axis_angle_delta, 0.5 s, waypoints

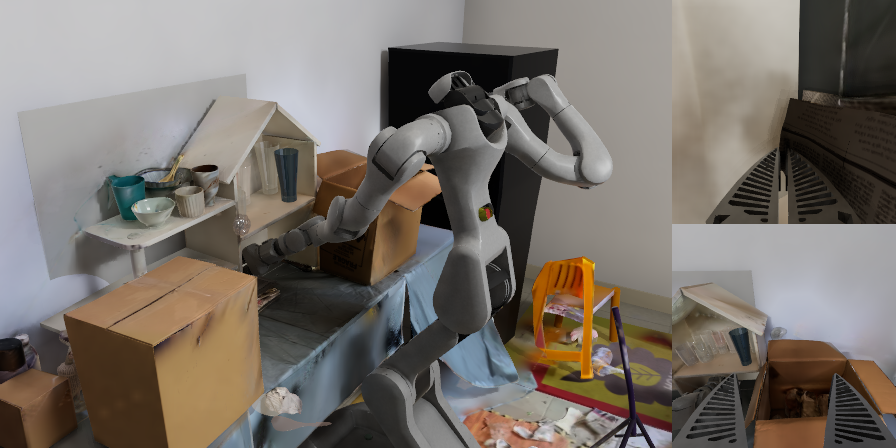R 263 -324 565, 93 3 -37, 2 -100 -2, 118. L 748 87 70, 84 16 -52, -52 -5 -85, 8. Camera -683 1458 956, 55 -76 -34, -81 -58 0

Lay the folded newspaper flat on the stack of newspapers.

left position: 0.1 -0.3 0.1; rotation: -0.32 -0.70 -0.63 0.4; gripper: 0.0
